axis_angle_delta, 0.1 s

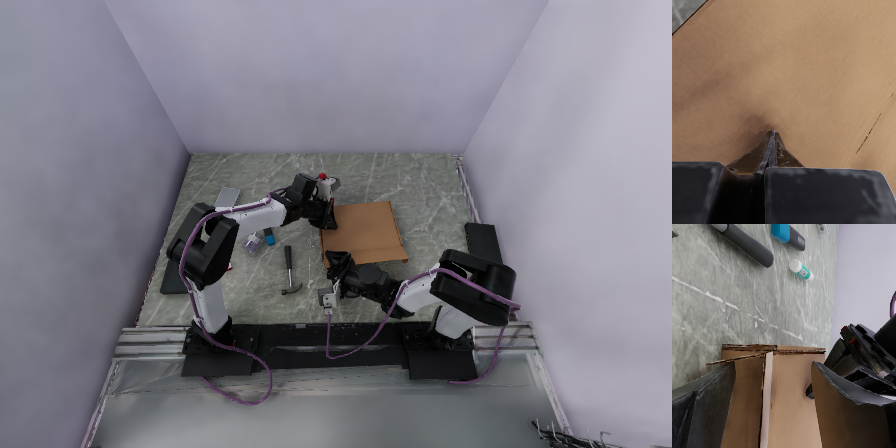R 207 4 80, 46 83 -31, 42 10 90, 56. L 341 -16 79, 27 -71 -65, -61 -65 46, 0. Camera -124 5 855, 52 -3 -86, -2 -100 2

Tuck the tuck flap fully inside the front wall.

right position: 0.0 0.5 0.4; rotation: 0.79 0.05 -0.60 2.5; gripper: 5.6
left position: -0.3 0.2 -0.4; rotation: 0.81 0.50 0.30 1.6
